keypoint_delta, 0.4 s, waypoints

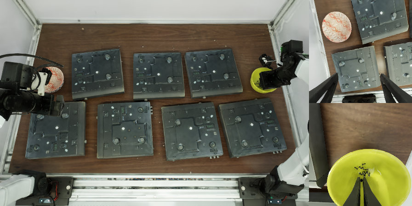R 453 828 404, -6 98 18, 99 3 16, 4. L -355 699 267, 4 95 32, 99 0 -14, 88. Camera 861, 0 93 36, 100 0 0

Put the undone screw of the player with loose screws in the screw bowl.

R501492503506498516498497514 L500500500505500498496499500
